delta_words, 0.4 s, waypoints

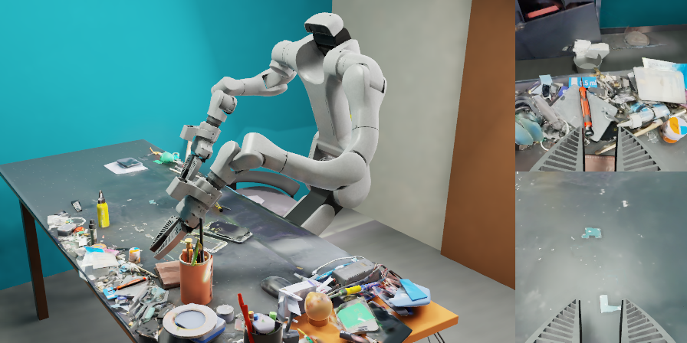R -278 774 2012, -44 87 -23, -45 0 89, 44. L -277 743 1397, -64 72 -25, -42 -5 91, 36. Base. Camera 830, 0 34 94, 100 0 0

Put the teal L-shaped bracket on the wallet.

R left 10 down 9 ccw 1 close 6 L right 0 tipaway 0 open 1 B500500500
